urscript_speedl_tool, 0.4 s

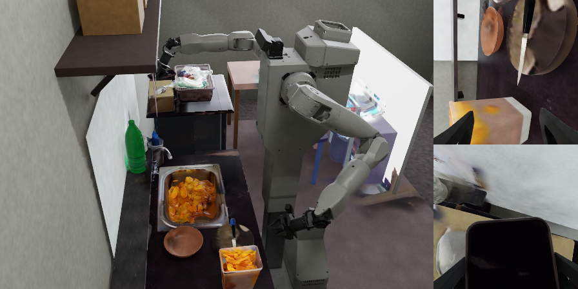R -363 946 2105, -52 82 -25, -42 1 91, 77. L 245 1251 1160, -88 46 9, 47 87 15, 63. Camera 1419, 0 56 83, 100 0 0

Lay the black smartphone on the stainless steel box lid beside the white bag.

speedl(in_tool([0.002, 0.063, 0.061, -0.02, 0.02, 0.00]), a=5) # right
rq_move(153) # right
speedl(in_tool([0.000, 0.000, 0.000, 0.00, 0.00, 0.00]), a=5) # left
rq_move(77) # left
